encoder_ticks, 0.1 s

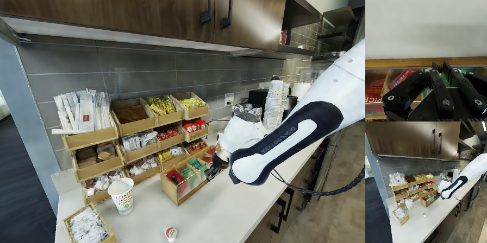R joints 7 12 0 -133 -4 169 3, 620 77 48, 40 4 -92, -11 99 0, 19. Camera 242 452 493, 80 -50 -32, -54 -84 -4
2125,2182,2048,539,2004,3976,2085,19

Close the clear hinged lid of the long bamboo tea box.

2111,2179,2060,528,2016,3989,2066,0
